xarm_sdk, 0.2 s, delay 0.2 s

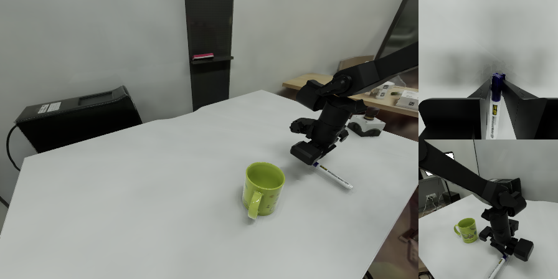R 448 -92 29, 8 -5 -100, 2 -100 5, 13. Camera 286 378 381, 69 -45 -56, -55 -83 -2
arm.set_servo_cartesian([448.3, -91.9, 28.9, 177.3, -4.7, 1.1])
arm.set_gripper_position(124)

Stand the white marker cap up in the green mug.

arm.set_servo_cartesian([511.9, 26.4, 157.7, 170.5, -34.7, 5.6])
arm.set_gripper_position(0)
